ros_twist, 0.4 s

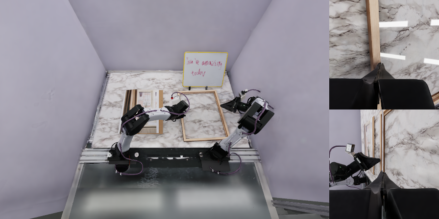R 317 -383 138, 61 72 -33, 2 -43 -90, 1. L 293 -103 39, 58 -34 -74, 4 -90 44, 0. Camera -187 38 959, 49 -1 -87, 0 -100 1

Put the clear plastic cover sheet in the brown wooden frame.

right_twist: {linear: {x: -0.001, y: -0.001, z: 0.001}, angular: {x: 0.01, y: 0.02, z: -0.01}}
right_gripper: {position: 0.025}
left_twist: {linear: {x: 0.000, y: 0.000, z: 0.000}, angular: {x: 0.00, y: 0.00, z: 0.00}}
left_gripper: {position: 0.000}
